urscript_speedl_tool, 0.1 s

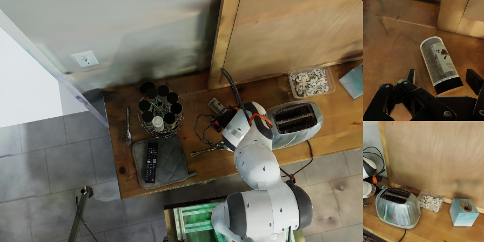R 178 1418 369, -33 70 63, 89 0 46, 82. Camera 1448, 0 97 23, 100 0 0

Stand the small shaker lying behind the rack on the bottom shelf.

speedl(in_tool([-0.002, 0.001, 0.003, 0.00, 0.00, 0.00]), a=5)
rq_move(16)
